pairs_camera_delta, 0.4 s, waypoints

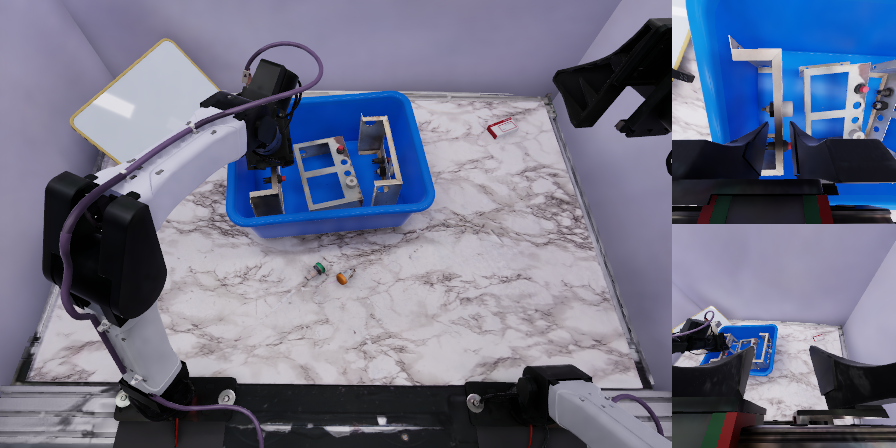R 292 -162 393, -19 -81 55, 98 -10 18, 90. L -128 -128 744, -8 -11 99, 99 -14 7, 35. Camera 715, 1 -47 -89

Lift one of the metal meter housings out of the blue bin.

R: position x=-2 y=+1 z=+1 rotation rx=-0.7 ry=-0.8 rz=+0.3 grip=-4 | L: position x=+0 y=+0 z=-1 rotation rx=+0.1 ry=+0.1 rz=-0.2 grip=-5
